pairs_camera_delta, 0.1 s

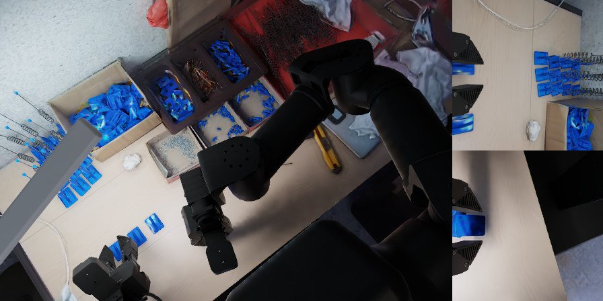R -31 202 882, 9 46 88, -94 33 -7, 40. L -248 217 843, -38 -28 88, 79 -60 15, 29. Camera 943, 0 -23 -97

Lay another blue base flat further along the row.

R: position x=+1 y=+3 z=+15 rotation rx=-0.1 ry=+0.2 rz=+0.1 grip=+1 | L: position x=+0 y=+0 z=+0 grip=+1
